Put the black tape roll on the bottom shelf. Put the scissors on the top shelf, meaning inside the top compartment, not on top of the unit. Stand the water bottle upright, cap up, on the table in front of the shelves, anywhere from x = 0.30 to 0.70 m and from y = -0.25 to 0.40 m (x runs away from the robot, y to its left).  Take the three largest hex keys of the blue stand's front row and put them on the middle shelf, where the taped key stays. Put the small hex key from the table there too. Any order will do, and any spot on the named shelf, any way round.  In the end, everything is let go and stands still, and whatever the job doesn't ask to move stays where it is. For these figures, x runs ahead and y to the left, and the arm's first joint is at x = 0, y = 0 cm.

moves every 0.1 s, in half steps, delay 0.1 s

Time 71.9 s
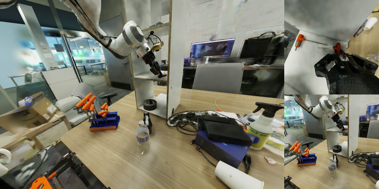C524 R530538404553585501469520407018e437453305

hold
hold
hold
hold
R502500500500502500514
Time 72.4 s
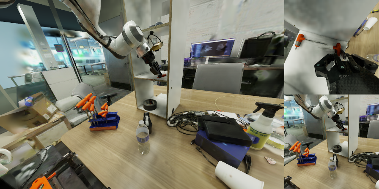C524 R530538404553585501469520407018e437452305

R502500500500502500512
R500498500500502500512
R500498500500502500505
R484478501
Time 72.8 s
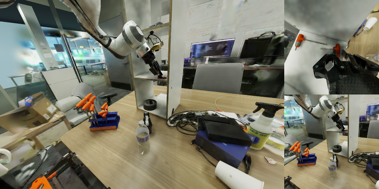C524 R530537404553585500469520407030e437452305

R470458500
R445454492498498502500
R427456481496496504500
R412476468494494506500
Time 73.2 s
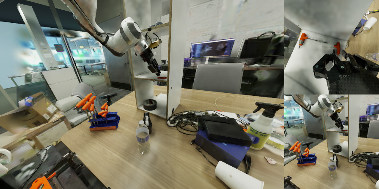C524 R526533406552585502470520407030e435450303

R405492460492492507500
R401502455492492507500
R401506453492492507500
R401506455494492506500
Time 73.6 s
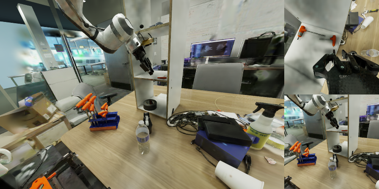C524 R513531403550587502474517405030e430444298

R401504457494492504500
R403504460496494502500
R403506462496494500500
R405506464498494498500
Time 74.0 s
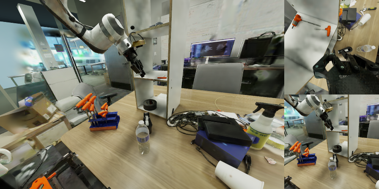C524 R499533398547588502479513403030e426438292

R407506466498494496500
R408506468498496496500
R410504470498496496500
R412504472498496494500
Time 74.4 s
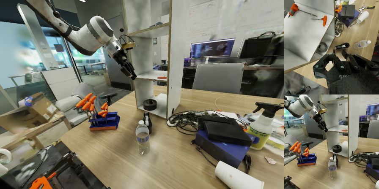C524 R484535395548588502483512402030e423435287

R414504472497496492500
R414502472499496492500
R414502472499496492500
R416502472499498492500
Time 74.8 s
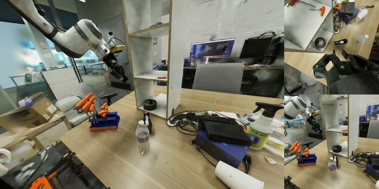C524 R470537392550587503487511401030e419432283

R416500474497498492500
R418500475497498490500
R418500477499498490500
R418500479499496490500
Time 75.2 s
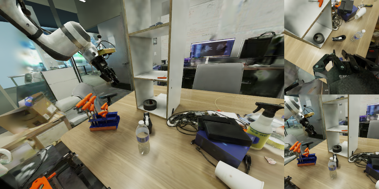C524 R456540389552586503490509401030e416431280

R420500479499496490500
R420500479499498490500
R421500481501498488500
R421500483501498488500
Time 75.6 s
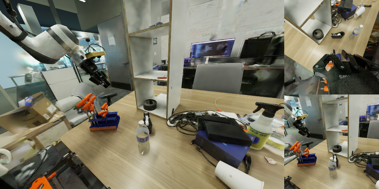C524 R442542386554584504494508401030e413430279

R421500483501498488500
R423502483501498488500
R423502485501496488500
R423504487501496488500
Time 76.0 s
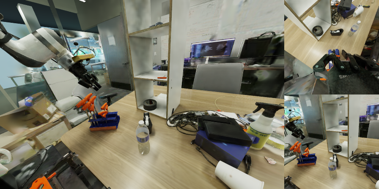C524 R428544383557582505497508400030e410430278

R421506489501496488500
R421510493501496488500
R422514495499496488500
R422518497499496488500
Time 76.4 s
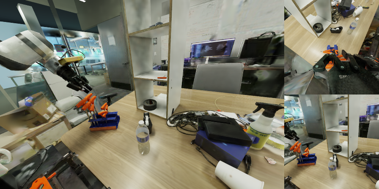C524 R414546379560580507502507400030e407430278

R422520499499498486500
R420522503501496486500
R418522508501496486500
R418528510501494486500
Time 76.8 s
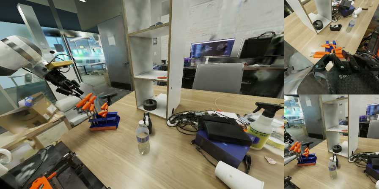C524 R402549375563577508506505400030e402432280

R421532511499494484500
R445524518501498488500
R463534521501496486500
R477540522501494486500
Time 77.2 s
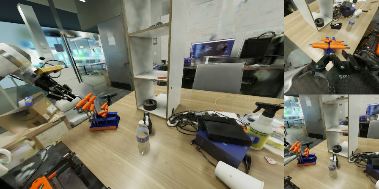C524 R391554373566574510511503401030e398435284

R485544521499494486500
R489542519499496488500
R493536520501496490500
R497528522501496492500
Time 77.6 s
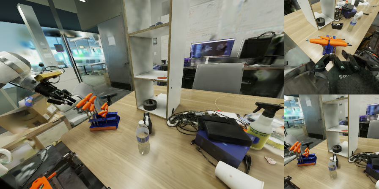C524 R390561372570571511516500401030e395437287

R498522524504498494500
R496520522504498494500
R496520522504498496500
R496520522504498496500
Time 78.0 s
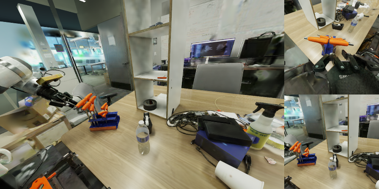C524 R391564372572569512518499402030e394439289

R496522522
R494516522
R492512523
R490508525
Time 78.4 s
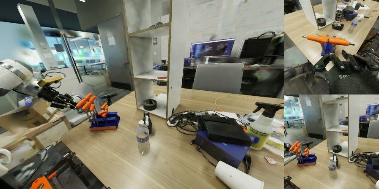C524 R391566372573568512519498402030e393440291

R490506525
R490504525
R491506521
R493506515
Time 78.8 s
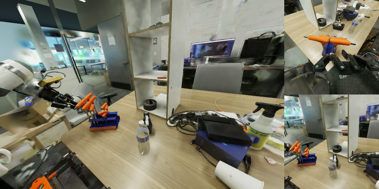C524 R391566373573567514519499402030e393441291

R497504508
R500502504
hold
R504496498
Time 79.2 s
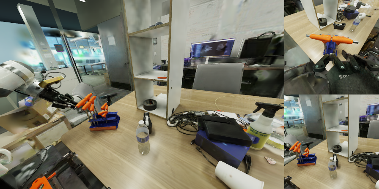C524 R389567375572567514519501402030e392442293

R504496498
R504496498
R504496498
R502496496
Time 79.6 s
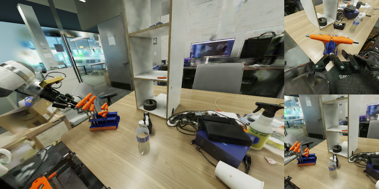C524 R390568375572568514518501402030e392442293

R502496496
R502496496
R502496496
R502496496
R524516504e503504508
R567556513e510518525
R587576514e512524535
R571574511e510522533
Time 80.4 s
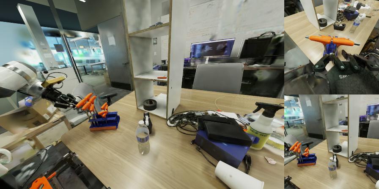C524 R394569376573567514519500402030e393443294

R540554503
R508530501
R494514500
R492508503
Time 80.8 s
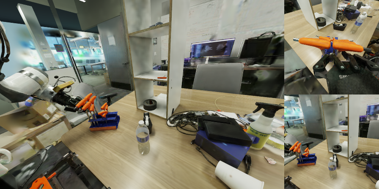C524 R402576377574567512518499402030e395445298

R492508501
R494508500
R498506498
R502504498
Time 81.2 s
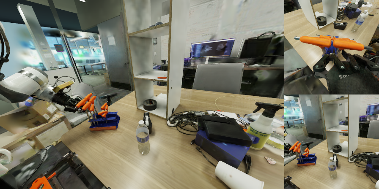C524 R400577377572568514518500402030e395445298

R504502500
hold
hold
hold
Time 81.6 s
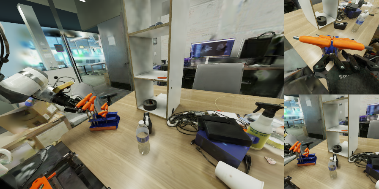C524 R401577377573567514518500402030e394445297

hold
hold
R500500500500498498470
R500500500500498498470
R500500500500500498473
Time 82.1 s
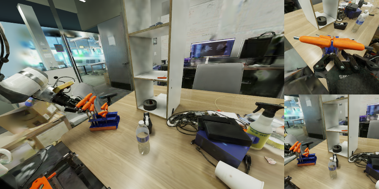C524 R401577377573567514519500402022e394445297

R500500498500500500482
R500500500500500500490
R500500500500500500490
R500500500500500500490
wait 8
R500478500
R500458500
R500436500
R502416498
